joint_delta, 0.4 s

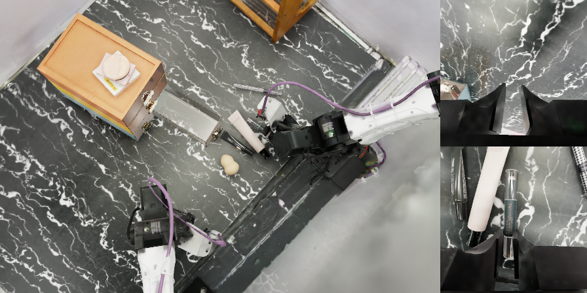R joints 58 49 16 -27 28 42, 146 -183 19, 64 13 -76, 17 -99 -2, 16. L joints -37 73 51 -61 8 116, 195 165 90, 2 -17 -98, -44 88 -17, 22. Camera 46 119 1264, 14 -15 -98, -71 -70 0

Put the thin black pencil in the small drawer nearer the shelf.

R497473605358496491484 L500500500500500500499
